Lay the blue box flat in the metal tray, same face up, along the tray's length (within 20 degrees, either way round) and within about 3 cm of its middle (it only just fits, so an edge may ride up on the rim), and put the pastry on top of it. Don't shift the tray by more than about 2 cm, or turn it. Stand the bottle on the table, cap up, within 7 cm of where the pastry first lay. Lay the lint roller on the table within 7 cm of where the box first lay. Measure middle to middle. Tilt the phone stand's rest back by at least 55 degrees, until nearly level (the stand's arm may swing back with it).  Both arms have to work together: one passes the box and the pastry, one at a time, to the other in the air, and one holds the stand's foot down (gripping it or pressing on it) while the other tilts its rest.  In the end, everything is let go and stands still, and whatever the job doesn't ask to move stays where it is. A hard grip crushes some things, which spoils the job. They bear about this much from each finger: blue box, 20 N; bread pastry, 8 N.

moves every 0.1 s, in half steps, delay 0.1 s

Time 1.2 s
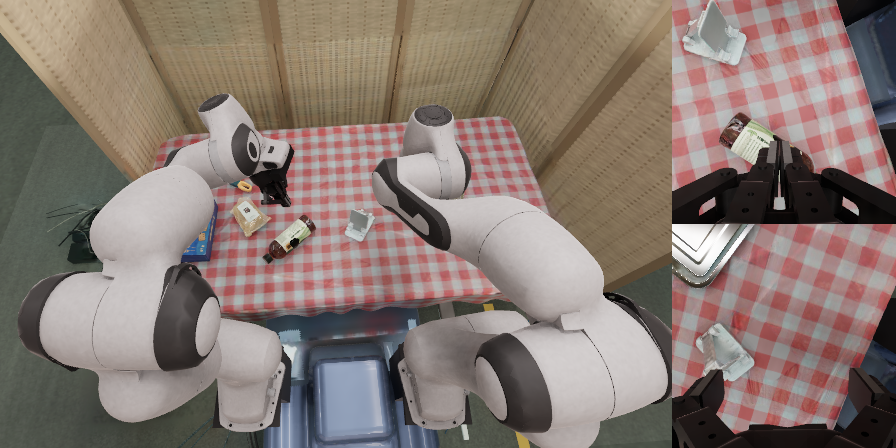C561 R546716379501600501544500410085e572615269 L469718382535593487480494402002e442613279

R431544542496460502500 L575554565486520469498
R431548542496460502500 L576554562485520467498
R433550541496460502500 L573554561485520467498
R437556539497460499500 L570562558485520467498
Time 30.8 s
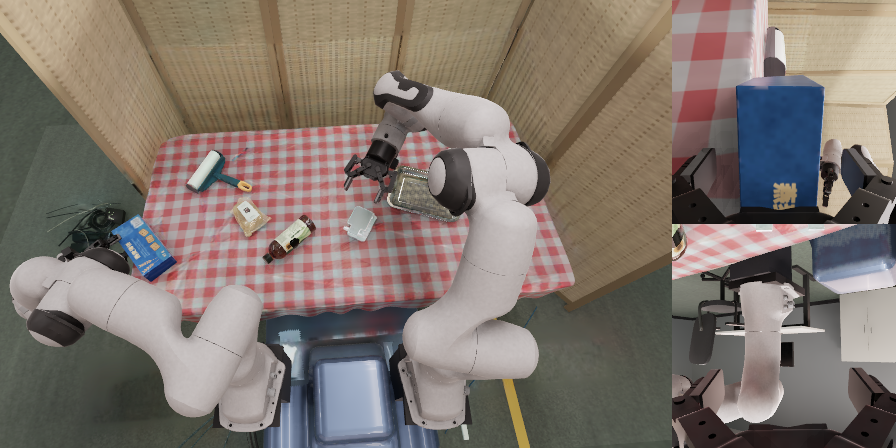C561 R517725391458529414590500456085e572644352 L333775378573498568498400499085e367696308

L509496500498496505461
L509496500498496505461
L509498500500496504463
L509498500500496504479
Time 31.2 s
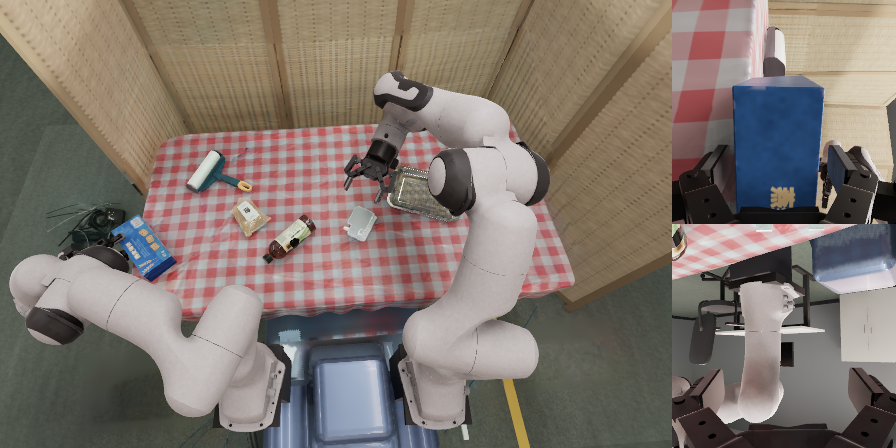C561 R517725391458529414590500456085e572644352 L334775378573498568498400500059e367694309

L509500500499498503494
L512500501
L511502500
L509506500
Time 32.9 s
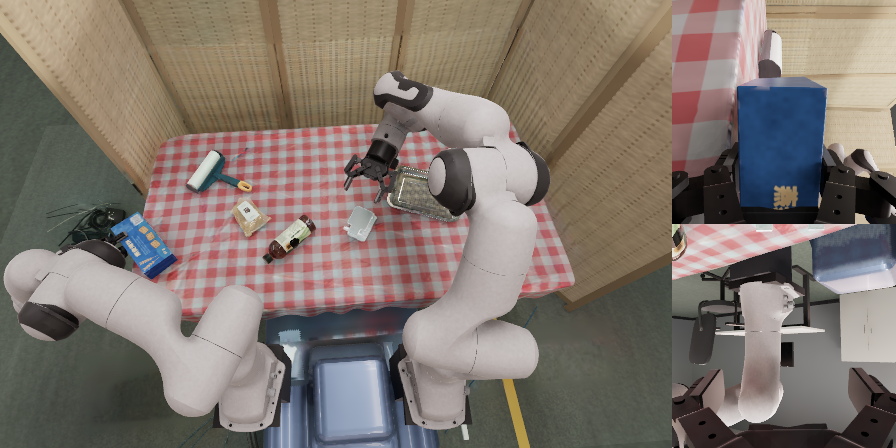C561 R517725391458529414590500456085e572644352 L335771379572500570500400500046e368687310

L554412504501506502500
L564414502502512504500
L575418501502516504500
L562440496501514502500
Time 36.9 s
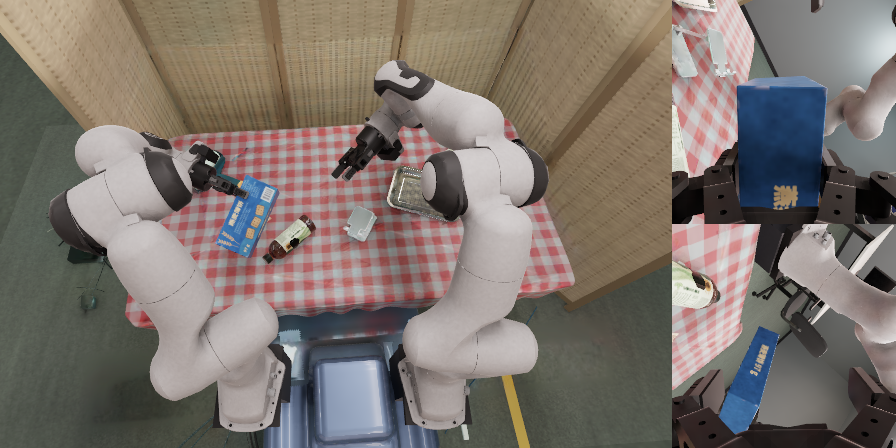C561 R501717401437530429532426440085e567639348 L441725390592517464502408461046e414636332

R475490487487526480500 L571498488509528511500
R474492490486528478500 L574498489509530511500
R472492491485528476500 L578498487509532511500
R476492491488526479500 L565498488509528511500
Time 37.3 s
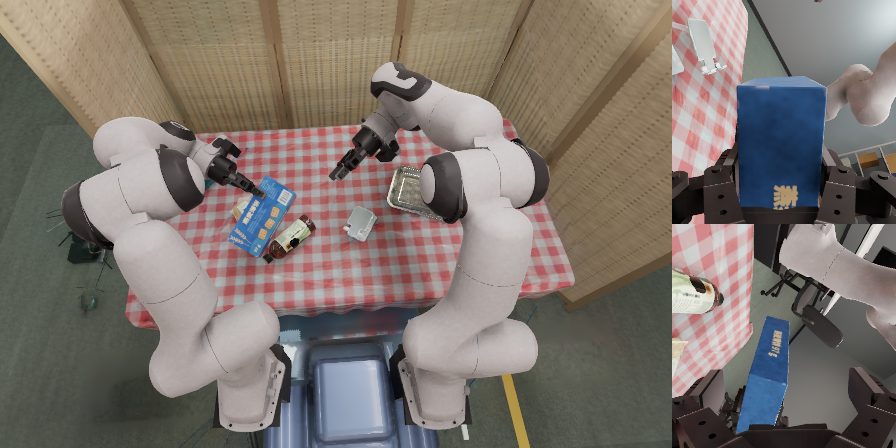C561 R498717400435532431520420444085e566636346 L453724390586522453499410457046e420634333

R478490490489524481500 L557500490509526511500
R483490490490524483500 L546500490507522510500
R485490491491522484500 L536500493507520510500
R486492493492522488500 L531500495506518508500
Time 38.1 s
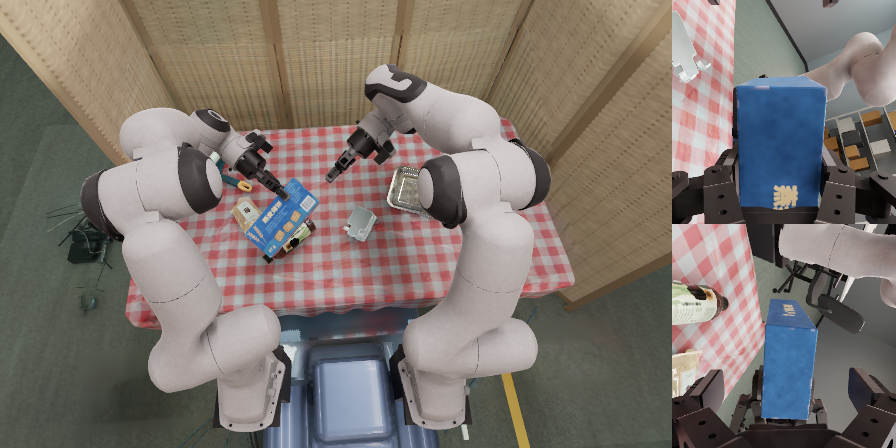C561 R493717399433536435504414449085e564633343 L469723388576528441495412453046e427633334

R491492495497516493500 L508498503503510507500
R491490495497518493500 L510500502503512507500
R491490495497518493500 L512500503504512509500
R493490494498516495500 L508500503503510507500
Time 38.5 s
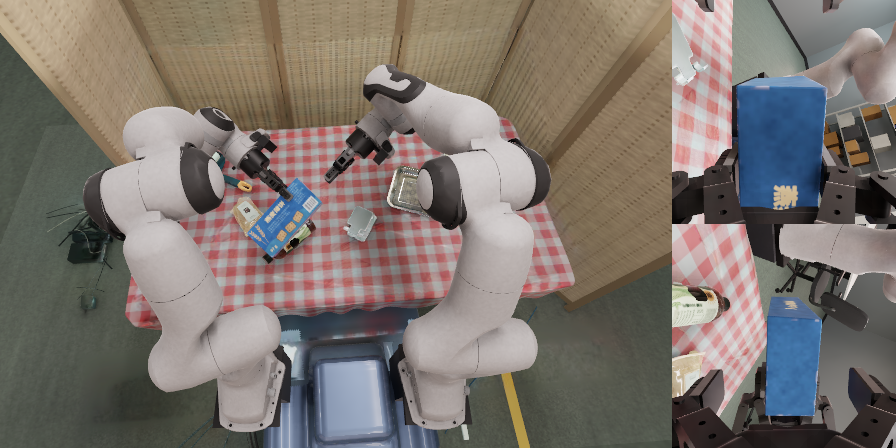C561 R493717399433537436501413450085e564633342 L471723388574528439494412452046e428633334

R495490494498514495500 L502500504503508507500
R496490495498514496500 L497500503501506508500
R496492495498514496500 L493500503501506508500
R499494494499510498500 L493500503501504508500
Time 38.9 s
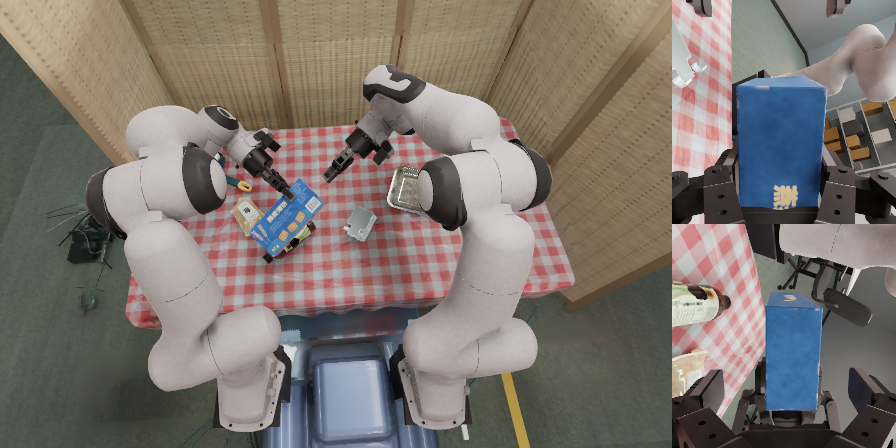C561 R492717399431537437498413451085e564632341 L472723388573529438494413452046e429633335

R500496491499506498500 L495500502501504506500
R499498494 L497498503501504506500
hold
R498504501
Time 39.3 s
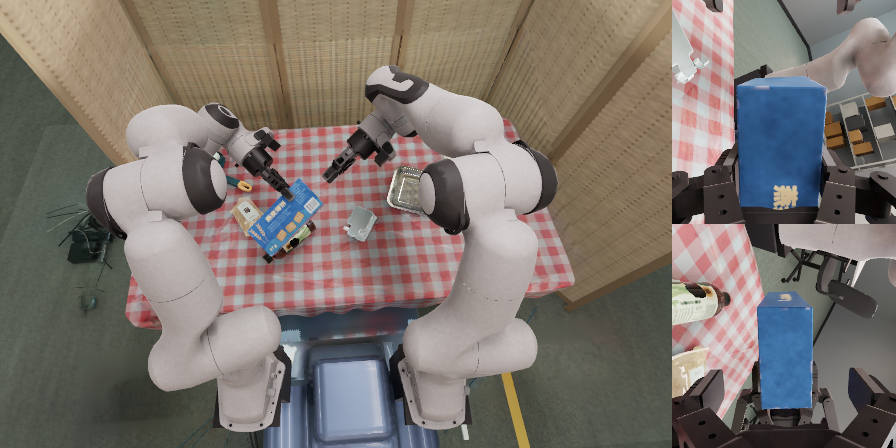C561 R492716398429538440495413451085e564630338 L471723388571531437494413451046e429632335

R499504503
R499504503
R500502504
R498502505
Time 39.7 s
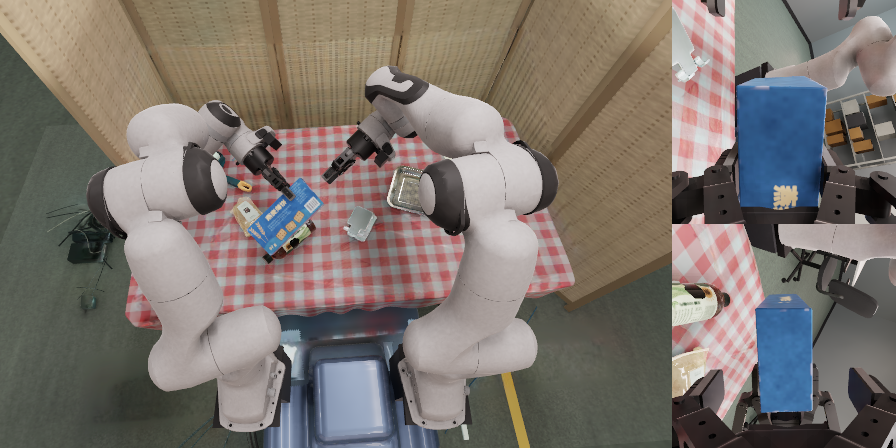C561 R492716398429538440495413451085e564630338 L471723388570532436495413451046e429632335

R498502505
R498502505
R498502505
R498502505
R498502505
R498502505
R500502504
hold
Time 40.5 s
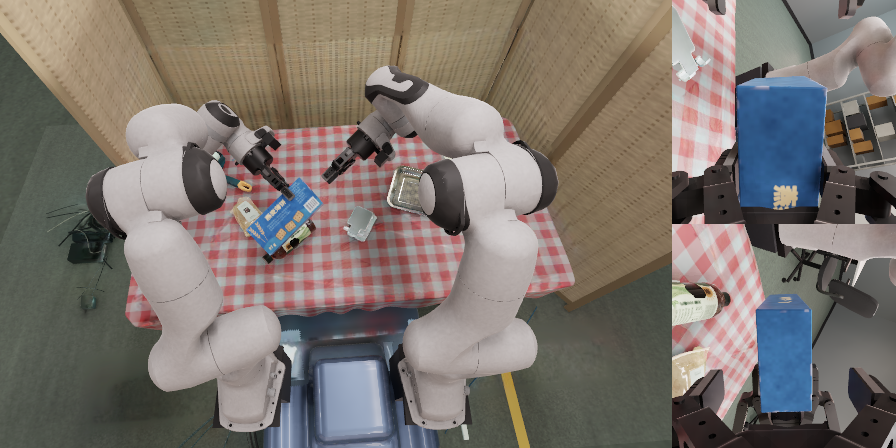C561 R492716398429538440495413451085e564630338 L471723389570532436496413451046e429632335

hold
hold
hold
R501498497
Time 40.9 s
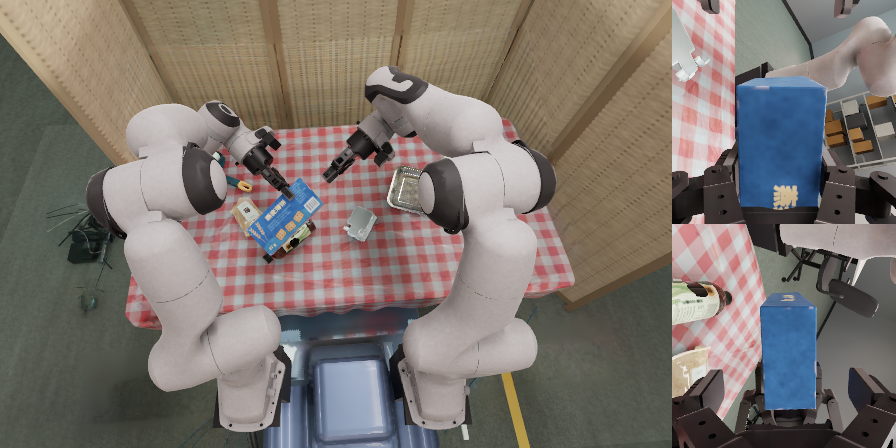C561 R492717399429538440495413451085e564630339 L471723388570532436496413451046e429632335

R500498496
R500498496
R500498496
R501498497
R501498497
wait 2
R495502494
R489504490
R473510475
R458516464503500501500
R444524453
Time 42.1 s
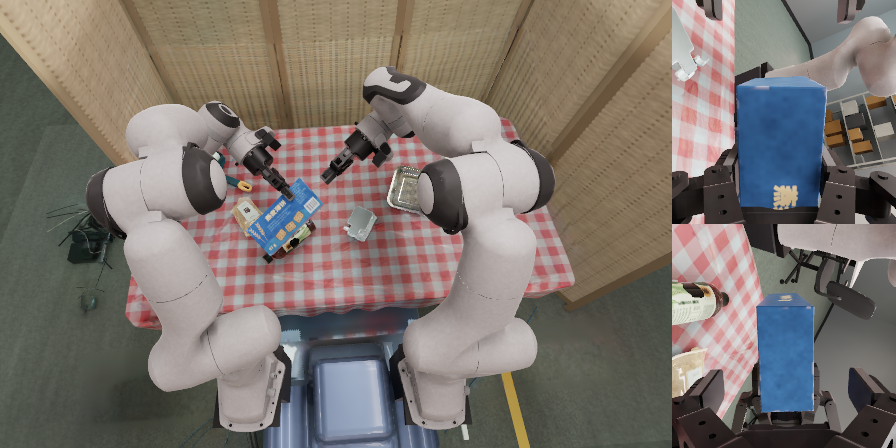C561 R490717397430537439496413452085e563630339 L471723388570532436496413451046e429632335

R440530448504502500500
R447528451506502499500
R462524458506502499500
R478516470506504499500
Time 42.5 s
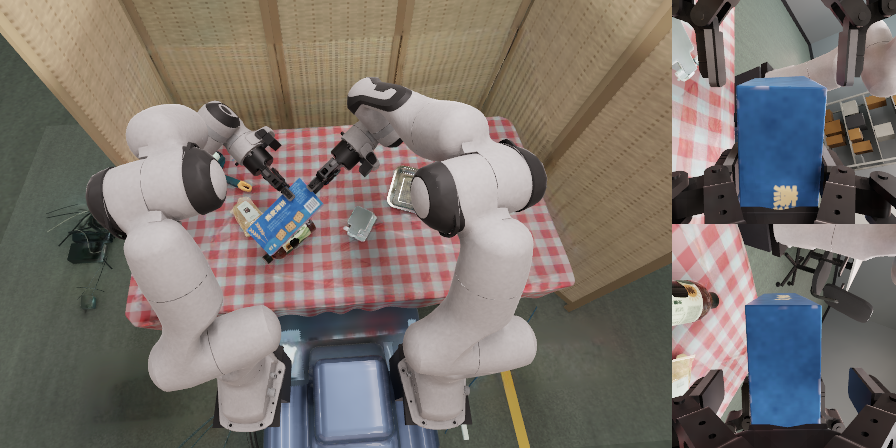C561 R481720391431536437497412452085e560630338 L471723388570532436496413451046e429632335

R489508481506506499500
R500504489506506499500
R503500492506506499500
R503498492508504499460
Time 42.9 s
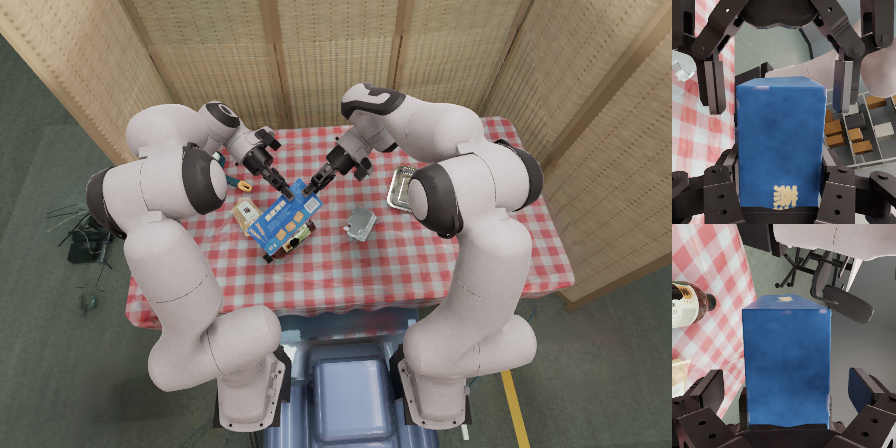C561 R479722389431536437497412453085e559630338 L471723388570532436496413451046e429632335

R503498492508504499460
R503498492508504499461
R503498492506504499476
R501498493504504500493
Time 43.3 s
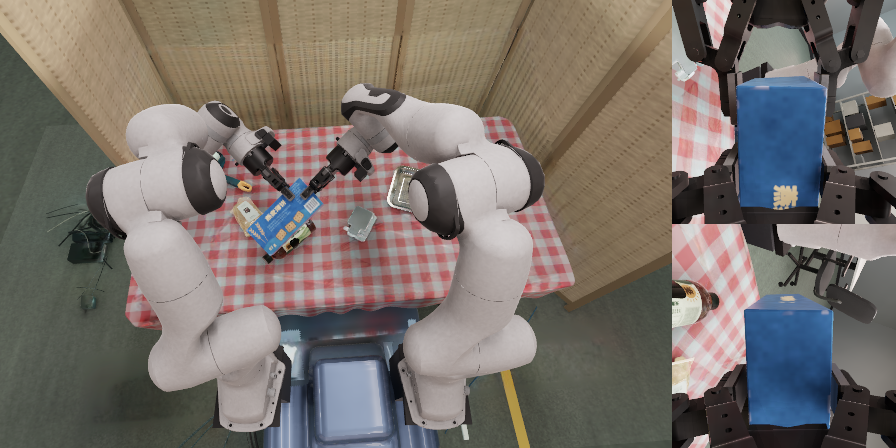C561 R479722389431538438497413451049e559629337 L471723388570532436496413451046e429632335

R501498493
R501498493
R500498496
R500498496
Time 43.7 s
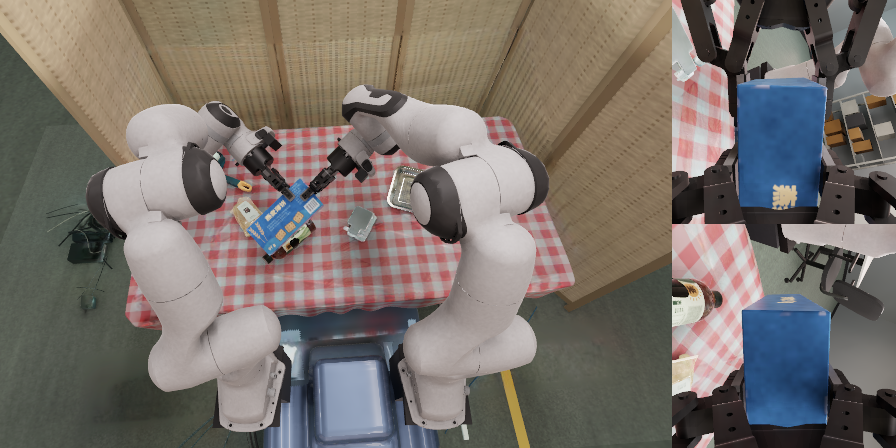C561 R479722388430539441495414449046e559628335 L471723388570532436495413451046e429632335

hold
hold
hold
hold
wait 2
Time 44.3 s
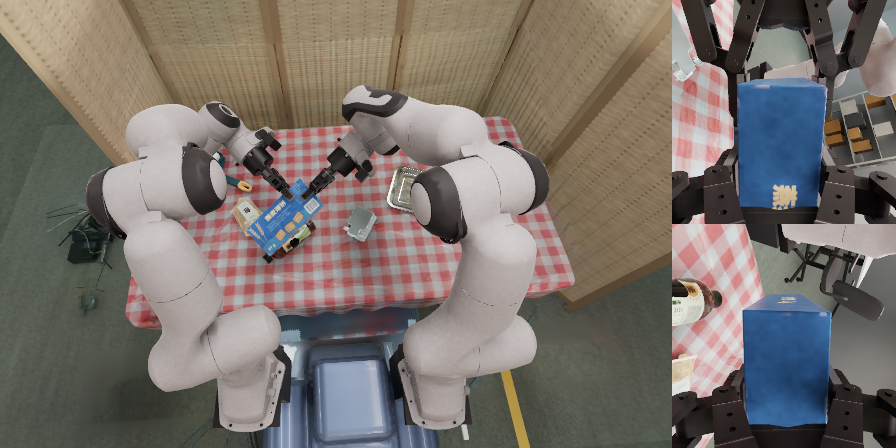C561 R479722388430539441495414449046e560628335 L471723388570532436495413452046e429632335

hold
L500502504500498500539
L498502505500498500539
L489496514500498500537
R501504508 L480490520500500500525
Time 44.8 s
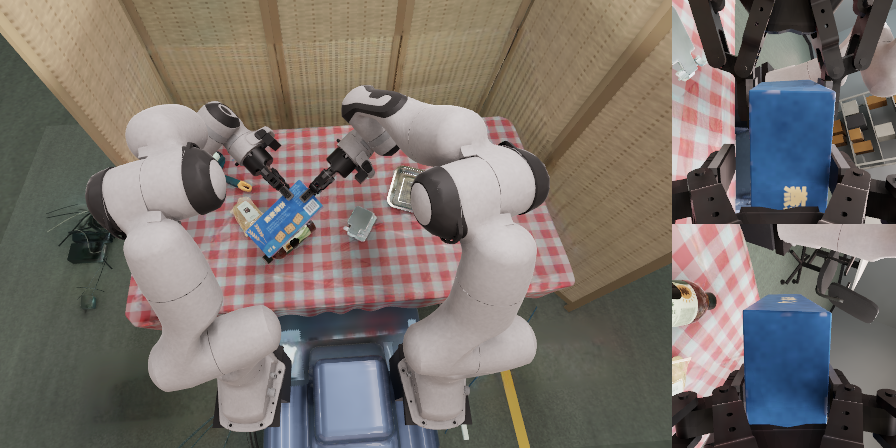C561 R479721386430538439497414450046e560628335 L471723388570532437496413451066e429632335

R510504517499504498500 L463484534502502499513
R516502521498506496500 L446480546502506499500
R539502537496514495500 L434486547507514497500
R559502548496520495500 L426500546514520498500
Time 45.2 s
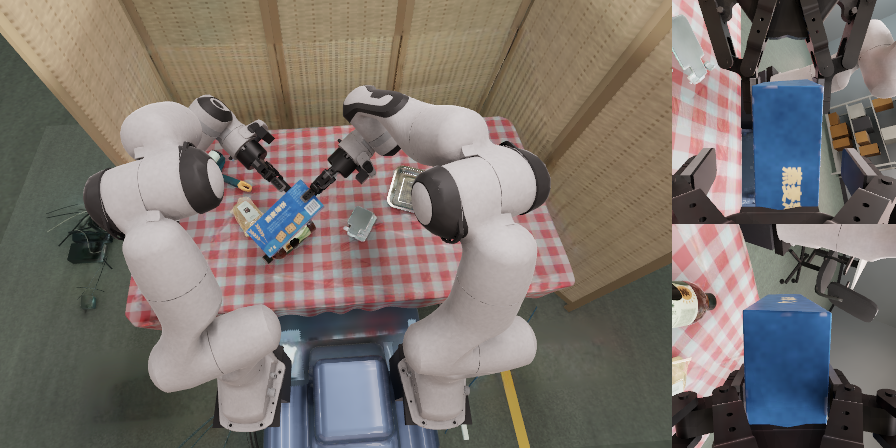C561 R480721387430537440497414450046e560628335 L466720393571534439496414448085e427633335

R555500544494518496500 L441510531513520499500
R562498547491522495500 L452518519516524497500
R566496545490522493500 L458524508518528496500
R573496551490526493500 L458526504523532496500
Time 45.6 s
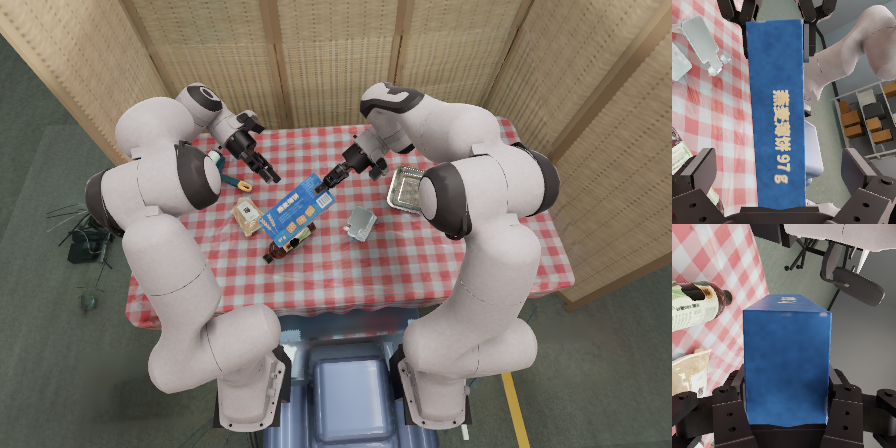C561 R489722393425537445492413452046e564628336 L458720399568539438493419442085e424637338

R557494540490522493500 L468520501519528498500
R560492541490522493500 L469518503519528498500
R563492542489524494500 L467520504522528499500
R570490548489526494500 L464524507526532499500
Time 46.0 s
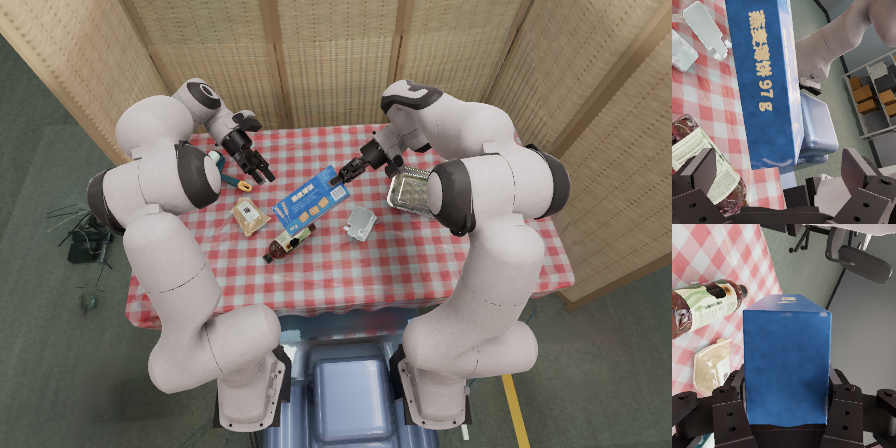C561 R499722400420537452486412455046e567628336 L453723400563544436486425435085e424638339

R557492540490522493500 L472522506522526499500
R564492539490522493500 L473524508522526499500
R568492540489524494500 L470528507523528498500
R577492544489526494500 L465530509526532499500
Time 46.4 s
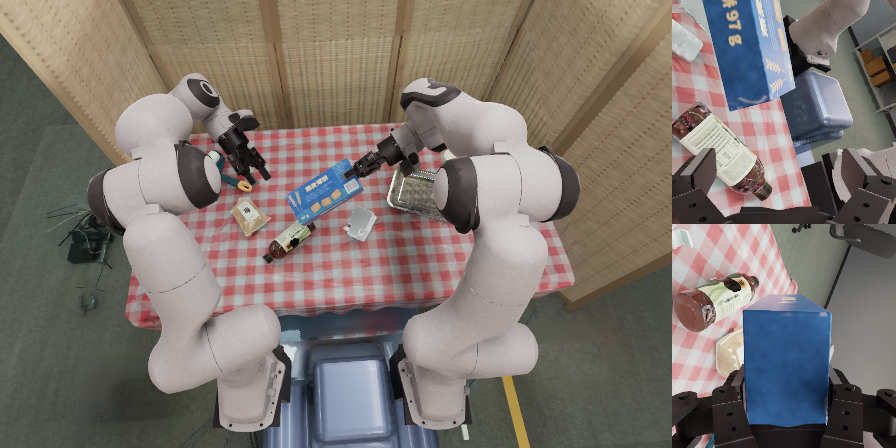C561 R509722406416536460481411460046e570628336 L448725401558551436479433429085e424639340

R562494536489522494500 L472524506522526499500
R568496533489522494500 L473524508522526499500
R571498532489524494500 L470526507524528500500
R578500533489526494500 L466530507527530501500
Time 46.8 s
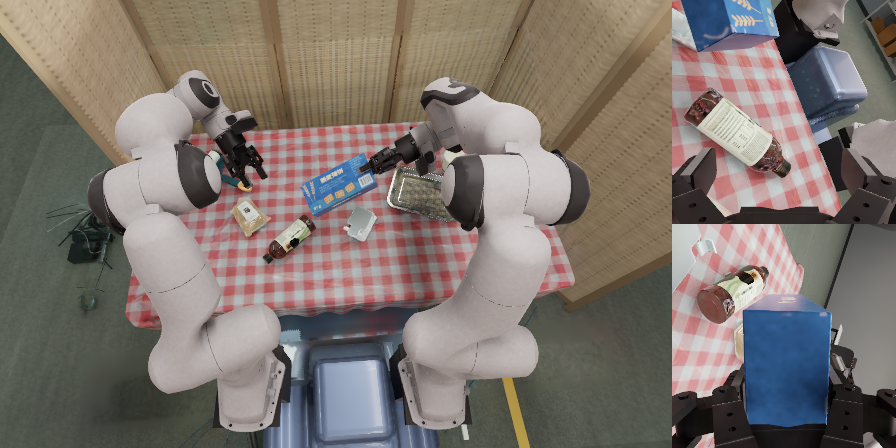C561 R520722411413536467476410465046e574628336 L444728403552558437472442424085e424639340

R564500526489522496500 L473522503521526502500
R571500525489522496500 L473524499522526499500
R572502525489524494500 L472526497524528500500
R583504529489526494500 L470532496526530499500
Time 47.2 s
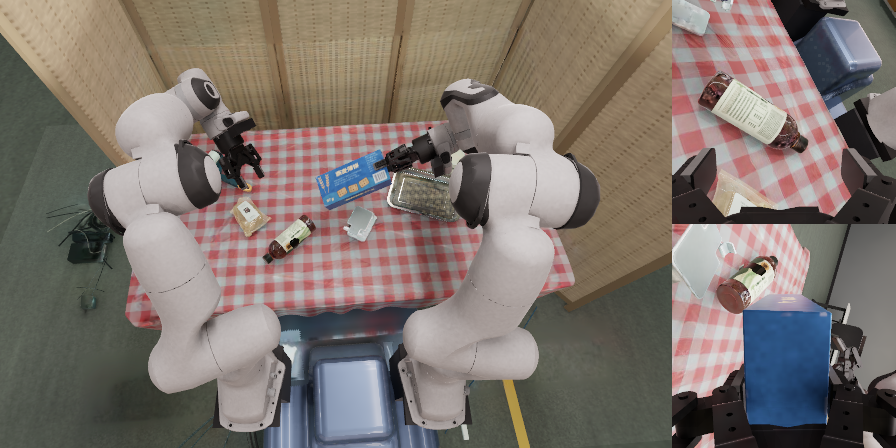C561 R531723415410537475471409470046e577628335 L440732406547564440464451420085e424639340

R567504523489522496500 L476524491521526502500
R571504525489524496500 L476522486521526502500
R573506526487524495500 L475524487522528501500
R581508529487526495500 L470526487527530501500
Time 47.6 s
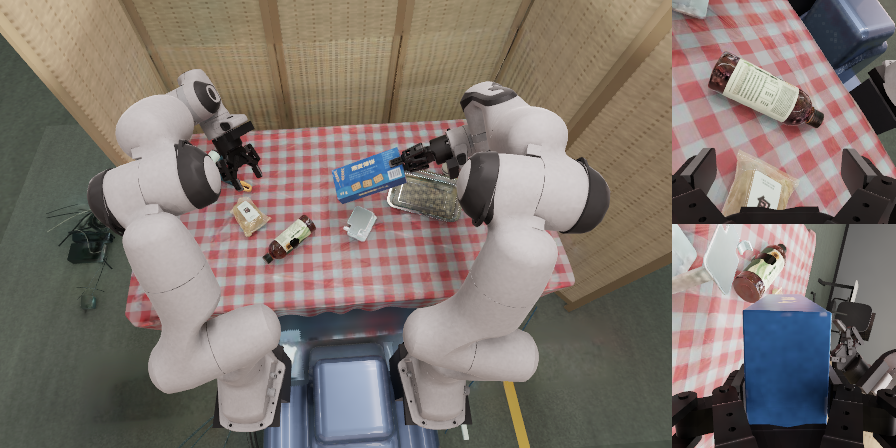C561 R543724417409537484467409476046e580628335 L437737408542571443457461419085e424638339

R567508527489522496500 L476518485522526501500
R572510529489524496500 L476520485522526501500
R577514531487524495500 L474520485523528503500
R585520534487526495500 L472526486525530502500
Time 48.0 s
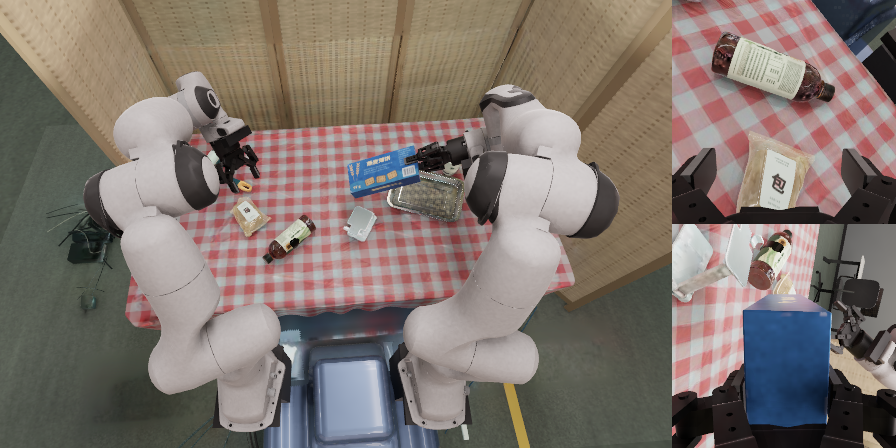C561 R554724420408538493464408483046e583628334 L433741409538577448449471419085e424637338

R569520533489522494500 L477518484521526502500
R572530534489524494500 L477520484521526502500
R575540536487524495500 L476522485523528503500
R584550537487526495500 L472526486528532503500
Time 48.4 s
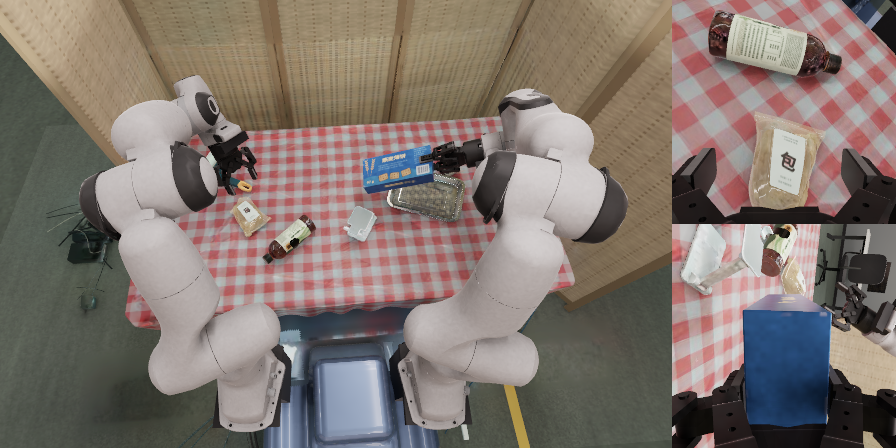C561 R565725421408539501461408490046e586628333 L430745410535582454442481421085e424635336

R568546533489522496500 L479518483521526504500
R572552534489522494500 L478518481519526503500
R571554532489522494500 L477516484519526503500
R571556532489522494500 L478518486521526504500
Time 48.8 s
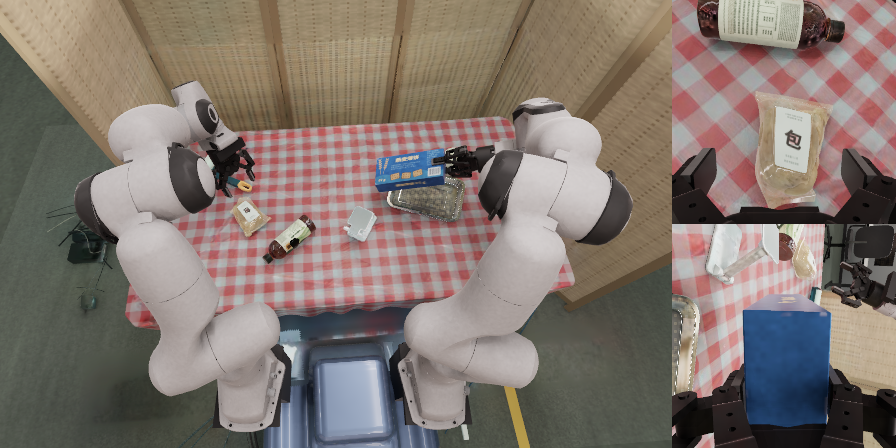C561 R575730423409540509460408497046e589630335 L426749411532587461435490425085e424633334

R567554531489520494500 L480516485519524503500
R548542529489516496500 L487510482512520503500
R542538530491514495500 L489506481509520505500
R537534529491512495500 L490502483509518505500
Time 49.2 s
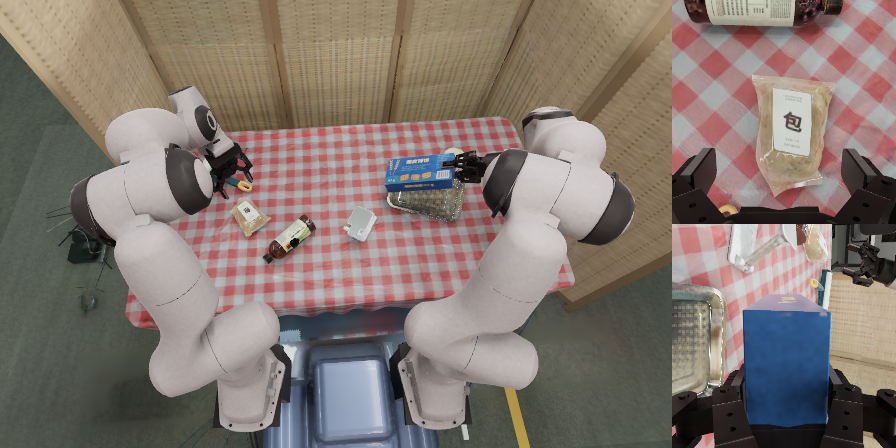C561 R582735423410541516459409503046e591631336 L424752412530589467430497428085e423632332

R536534528491512495500 L493502484509518505500
R536532526491510495500 L493502484506516504500
R535530524491510495500 L492502482506516504500
R533530525492510497500 L492502482504514505500
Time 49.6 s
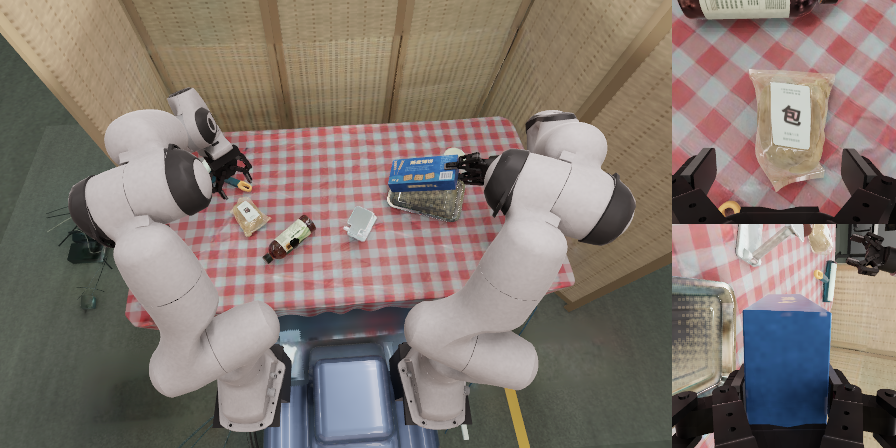C561 R586737424411541519459409505046e592632337 L423753412529591469428500431085e423632332

R531528526492508497500 L494502483504514505500
R529528526492508497500 L494500483504514505500
R529528526494508496500 L496498482504514505500
R524526524494508496500 L496496482502512505500
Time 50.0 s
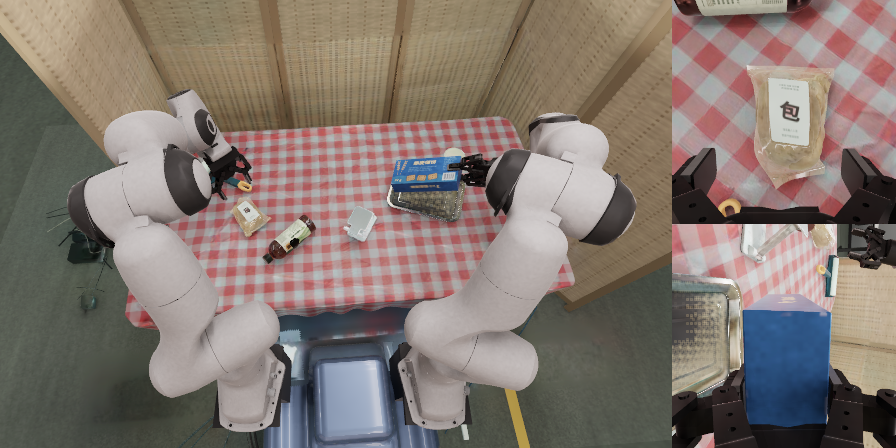C561 R588738424411541521459409507046e593633337 L422754412529591470427501432085e423632332

R521524523494506496500 L496496482502512505500
R517520523494504496500 L498496481502510505500
R516520521494504496500 L500496485502508504500
R514518522494504496500 L499496487501506502500
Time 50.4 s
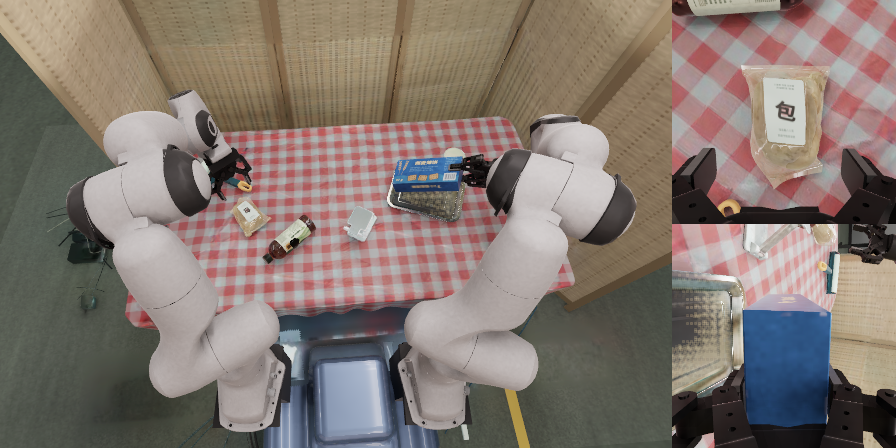C561 R589739424412542522459409508046e593634338 L422754411527592471425501434085e423631331

R514520522494504496500 L499498494
R513518518494502496500
R508514514
R501510508 L499504503
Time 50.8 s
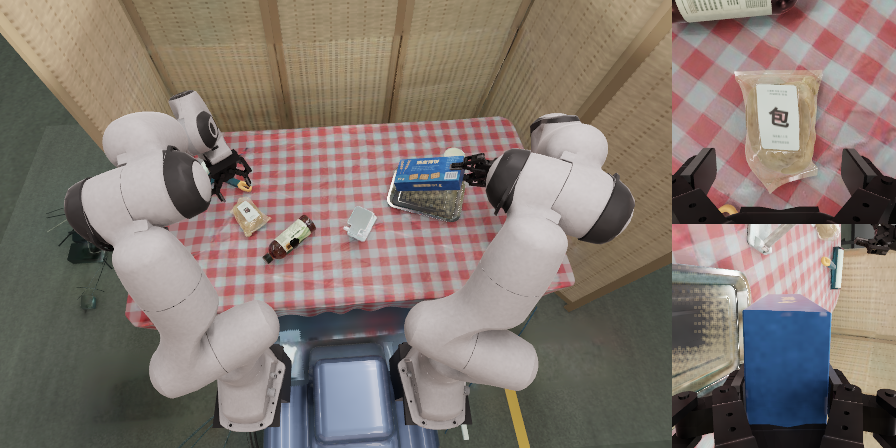C561 R591741426412543522458410510046e594635339 L422753410525592470423500436085e424630329

R497504503 L499504503
R496498500 L500504504
R497496497 L500504504
R501494497 L500504504
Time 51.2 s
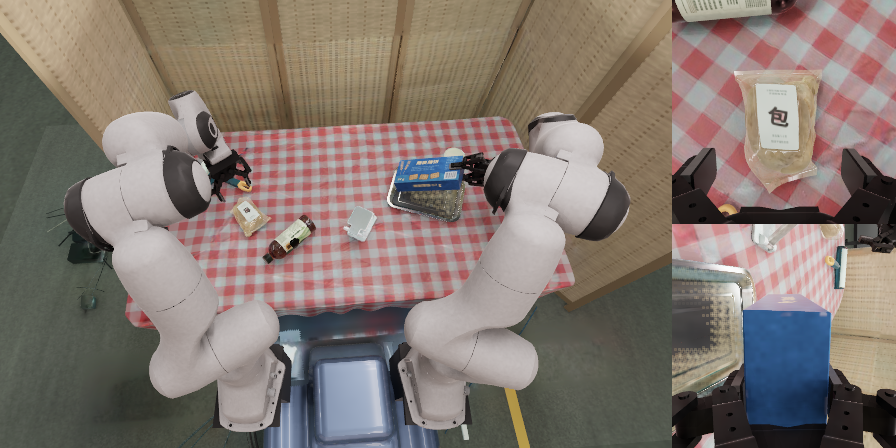C561 R591742428413544521458410511046e594636340 L422753410525592470423500436085e424630329

R502494495 L500504504
R500494496 L500504504
R500494496 L500502504
R498494496 L500502504
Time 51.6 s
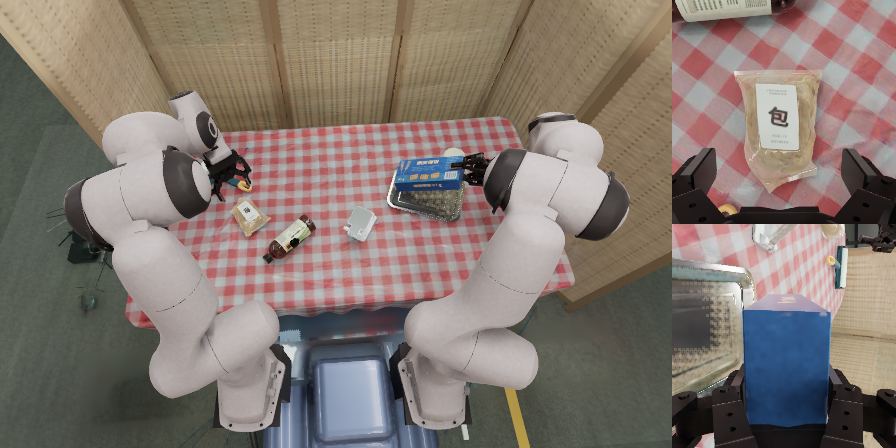C561 R591742428413544521457410511046e594636340 L422753410525592470423500436085e424630329

R498494496 L500502504
R498494496 L500502504
R498494496 L500502504
R498494496 L500500504
R498496496
R498498495
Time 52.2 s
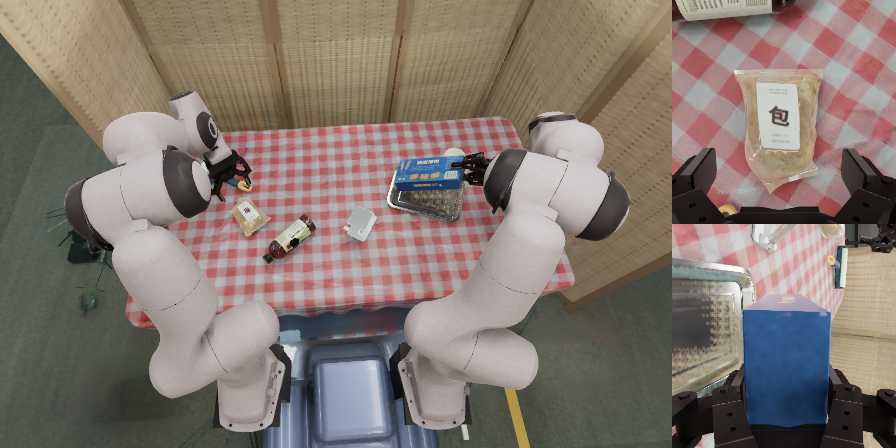C561 R591742428413544522457410511046e594636340 L422754410525592470423500436085e424630330

R498500495
R498500495
R498500496
hold
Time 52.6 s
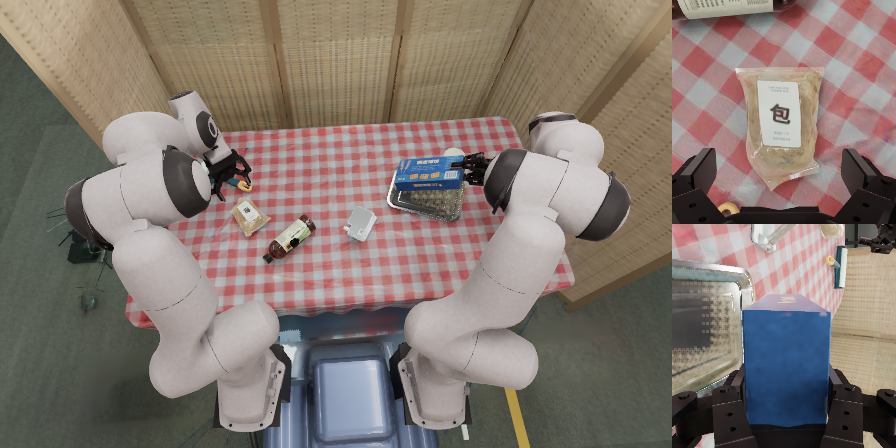C561 R591742427413544522458410511046e594636340 L422754410525592471423501436085e424630330

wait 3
R500508500 L504506494
R501516502501498502500 L505514491
R502536504500496504500 L511538484
R503554507501494506500 L516558477
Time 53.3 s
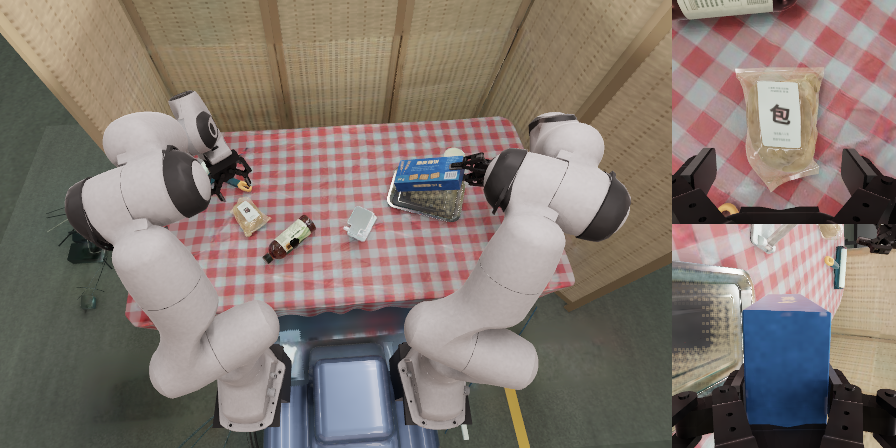C561 R591742427413544521458410511046e594636340 L422754410526592470423501436085e423631330

R504574509501494506500 L522576470501498502500
R507586515501492508500 L525586467
R508580518503492507500 L523580468
R509570520504494505500 L522572470
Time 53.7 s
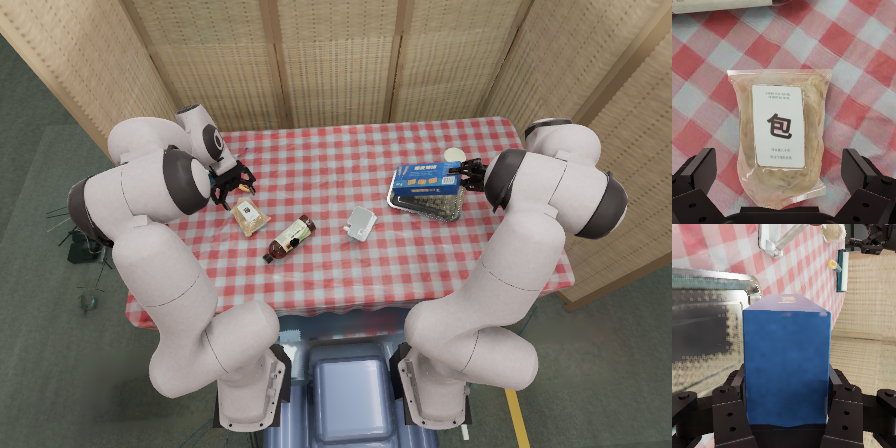C561 R590748426412543520459410513046e595639342 L424765407527592470424501435085e422633332

R509548520506496504539 L517560475
R508532518506496504539 L514552478
R507522516505498498539 L510542483
R506520513505502491526 L506536484
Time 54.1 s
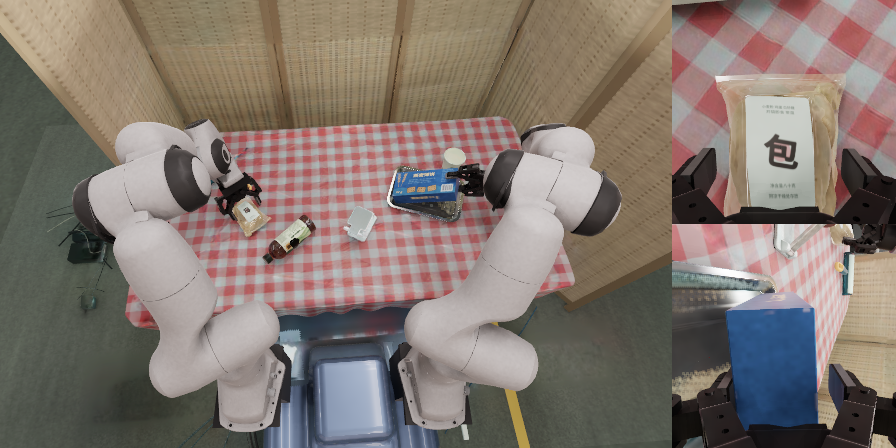C561 R590754426411542518460409513066e597643346 L427774404527591470424501435085e421635335

R509532509503502483513 L503526488
R506540504503504477500 L500518489
R504548498500502476500 L499510492501498506500
R502550495501500478500 L497506493501498506500
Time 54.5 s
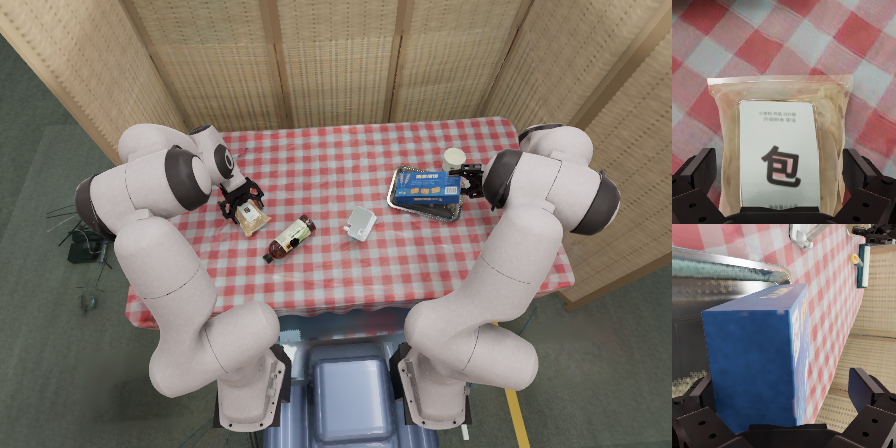C561 R592758427415548521454412514085e596643346 L429777403527591470424502436085e421637336

R506546493502498484500 L497504493501498506500
R512542492501496488500 L495504494501498506500
R524534489503496492500 L495504494501498506500
R534530489501496493500 L497502493501498506500
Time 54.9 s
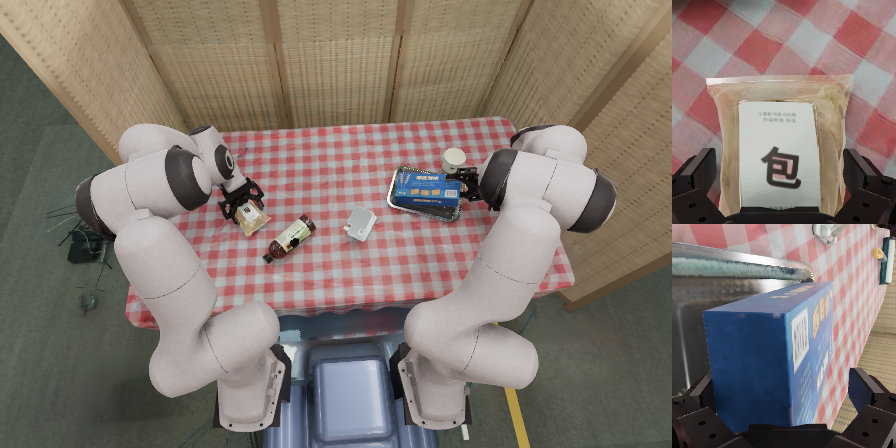C561 R592763427419554521448416516085e595642346 L429778403527591470423501436085e421637337

R544518487502494495500 L498500495500498504483
R553508485502494495500 L498498496499498503483
R542480486502490499500 L498494496501498502485
R529452487503486503500 L497494499
